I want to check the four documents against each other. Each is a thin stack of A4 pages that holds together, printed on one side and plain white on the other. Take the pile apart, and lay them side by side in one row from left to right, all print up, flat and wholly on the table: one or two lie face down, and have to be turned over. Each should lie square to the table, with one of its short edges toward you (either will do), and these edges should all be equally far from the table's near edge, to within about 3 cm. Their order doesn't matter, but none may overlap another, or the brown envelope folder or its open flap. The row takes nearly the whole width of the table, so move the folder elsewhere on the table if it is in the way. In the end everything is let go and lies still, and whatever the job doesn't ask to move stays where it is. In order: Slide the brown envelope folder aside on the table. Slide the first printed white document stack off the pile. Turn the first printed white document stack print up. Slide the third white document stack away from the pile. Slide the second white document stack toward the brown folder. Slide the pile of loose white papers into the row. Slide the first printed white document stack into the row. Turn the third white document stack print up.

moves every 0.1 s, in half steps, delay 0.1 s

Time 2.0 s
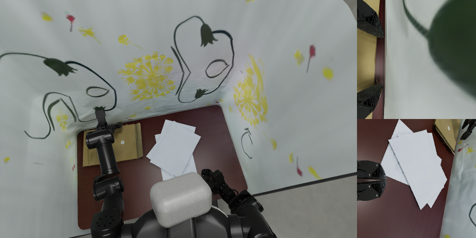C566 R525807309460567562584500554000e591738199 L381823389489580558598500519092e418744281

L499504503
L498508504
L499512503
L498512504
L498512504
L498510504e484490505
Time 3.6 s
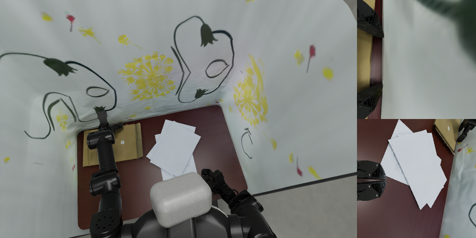C566 R524807310460567563584500554000e591738199 L381830392489580560598499519092e415739285

L496518490
L498518489
L500500500500500500500
L500500500
hold
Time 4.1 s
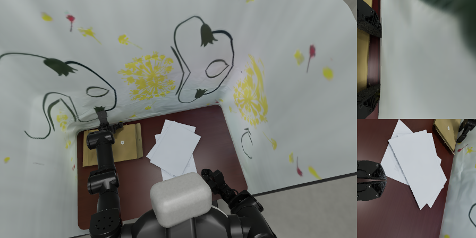C566 R524807310460567563584500554000e591738199 L380831393489579560598500518093e414738286

hold
hold
hold
L500500493
L501500487496500500500
L503500479492500498500
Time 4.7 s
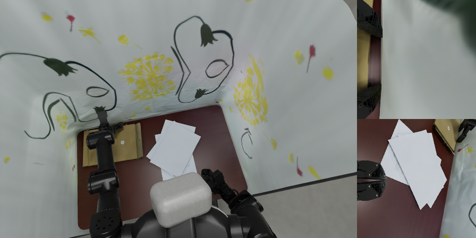C566 R524807310460567563584500554000e591738199 L380831392489580559598500518093e414739285

L504498472489500497500
L504498462487500499500
L507498458486500497500
L509500450485500498500
L507502444483500496500
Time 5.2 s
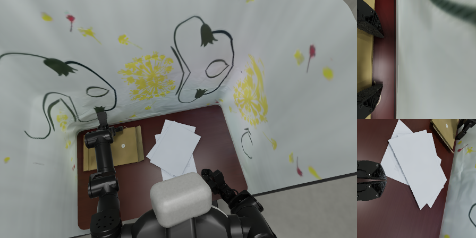C566 R524807310460567563584500554000e591738199 L382830380491588547598500518093e413743280

L510504437483500496500
L509502431485498498500
L511500427490500499500
L511500424494500499500e487540435
L511500420e487542423
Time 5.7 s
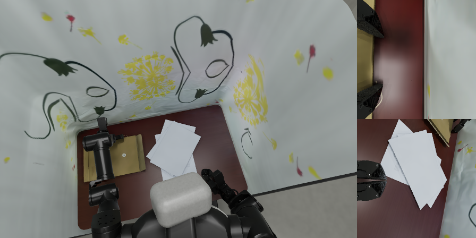C566 R524807310460567563584500554000e591738199 L386831364493592538598499518093e412749270

L506500419
L510500418
L512500417
L513500416
L513500416
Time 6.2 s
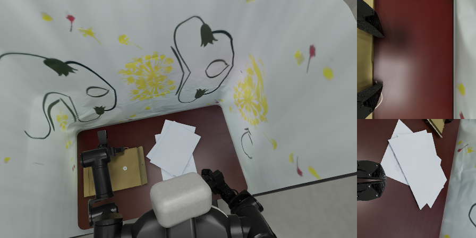C566 R524807310460567563584500554000e591738199 L388831341493592537598500518093e413759248

L515502415
L515502415
L513500416
L512500414
L512500417
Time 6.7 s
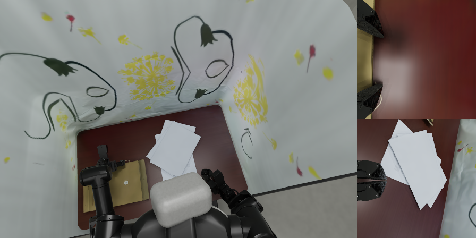C566 R524807310460567563584500554000e591738199 L391831323493592537598500518093e415761231

L513500419
L511500434e501490433
L509500447e496488446
L498498463
L500500474
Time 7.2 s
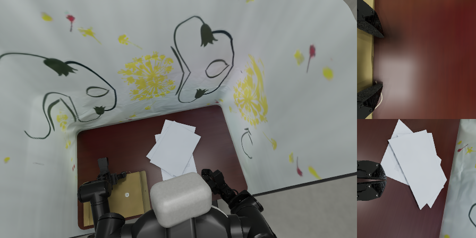C566 R524807310460567563584500554000e591738199 L394831308493593537598500519093e417760216

L501498490
L500498496
hold
hold
R486506516500504500500 L500490504
R474510530503506501500 L501482509
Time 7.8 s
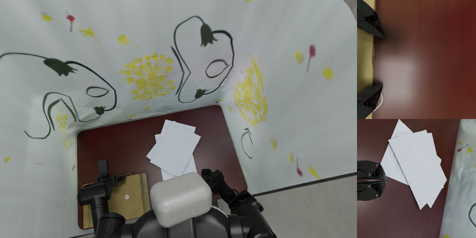C566 R524808311461567563585499553000e588741201 L394831306493593537598500519093e416759214

R449514558504510502500 L507470522502506499495
R434520575505516504500 L512462530504510500495
R417516590509516506500 L534458543510526501479
R415520591508516505500 L558460546513540499481
R415520594507518503500 L586468550516552495464
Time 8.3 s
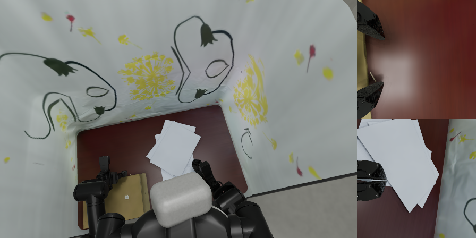C566 R509812330468562572591499541000e573755213 L402822314502590543600497501076e407756216

R412518593508518505500 L593476550517556497472
R414518589506516506500e434536591 L598484547517558497461e406446524
R421522585505514504500e447526597 L600490546515558498472e416448539
R431522579506508501500 L591500544513556499464
R434526565504506502500 L594502547515554498476
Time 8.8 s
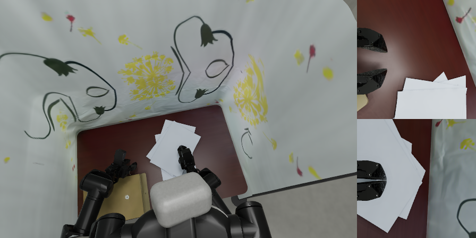C566 R489817352477557579596500528000e556764232 L427817328530582549588497452024e389747222

R458522545 L586514543512546497482
R471516530500504500500e496502554 L579522540511536498492
R486508516e519500545 L560522531506524499491
R494504506 L544518522503516498495
L522510512502506499500
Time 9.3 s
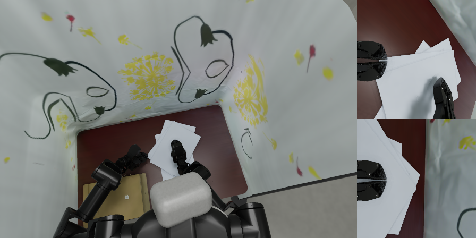C566 R483820359480556580597499525000e551764243 L445821337545577545570500429000e386745234

L508504505
hold
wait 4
R500506500 L497506492
R500512500 L496514486
R499518498e520498521 L492524484500498500500
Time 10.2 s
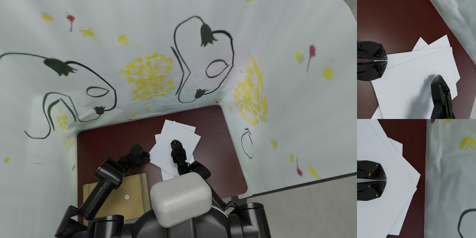C566 R483822359480556580597500525000e552764244 L446822336546577545570499429000e387746235

R497522499e525498529 L490528488
R502522503 L495528492
R500518500 L500524496
R500514500 L500520496
R500516496e522496524 L498522489
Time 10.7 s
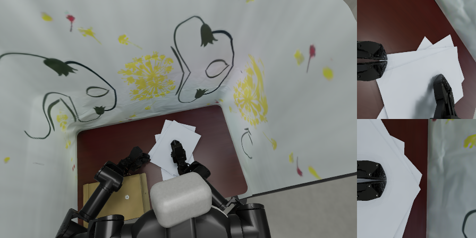C566 R483824360480555581597500524000e555764248 L445826337546575547571501429000e388746233

R512516493e538494526 L497520488
R527518490497494495500 L498520485
R550516492495494496500 L497520483
R565516495496492498500 L497520483
R563516496498496497500 L497520483
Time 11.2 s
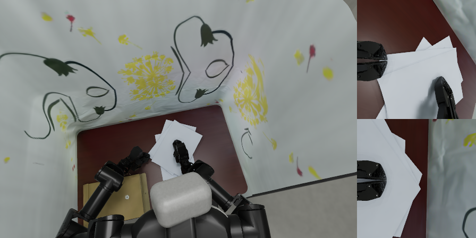C566 R489824360475555580596501529000e562763251 L445826337546575547571501429000e388747233

R550516492498498497500 L496520482
R500500500500500500500 L500500500500500500500
R500500500 L500500500
R498502497
R508502497 L499502498
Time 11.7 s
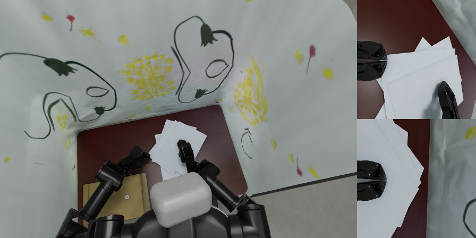C566 R493825361476555580596500529000e567762250 L446825338546575548571501429000e388747233

R503502498 L498502497
L498504497
L499502498
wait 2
L500498500
L501492502
L514486510500498500500
L524480520502498496500
